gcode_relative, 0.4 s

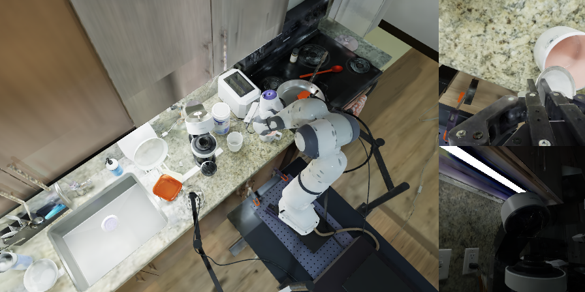R 392 -164 167, -6 -6 -100, 45 -89 3, 9. Camera -83 552 1556, 37 -29 -89, -63 -77 -1

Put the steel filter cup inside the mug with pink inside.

G91 G1 X7.7 Y-18.9 Z-7.3 A-0.2 B-0.5 C-7.9 S0.1
